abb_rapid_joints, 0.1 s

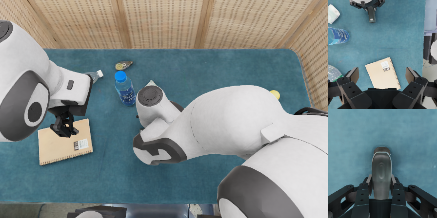R joints 14 22 21 -138 -17 157 90, 386 56 37, -2 2 -100, -100 -8 2, 30. L joints 0 -40 0 -153 -1 113 46, 333 250 316, -1 -2 -100, -100 0 1, 85. Camera 147 -10 879, 37 4 -93, 8 -100 0
T_ROB_R: MoveAbsJ [14.3,22.4,20.8,-137.6,-16.7,157.4,89.7], vmax, fine, tool0;
T_ROB_R: g_MoveTo 29.5;
T_ROB_L: MoveAbsJ [0.1,-39.5,0.4,-153.0,-1.0,112.8,46.0], vmax, fine, tool0;
T_ROB_L: g_MoveTo 85.0;

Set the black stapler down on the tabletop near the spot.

T_ROB_R: MoveAbsJ [16.1,22.7,19.4,-137.0,-18.8,157.4,91.9], vmax, fine, tool0;
T_ROB_R: g_MoveTo 0.0;
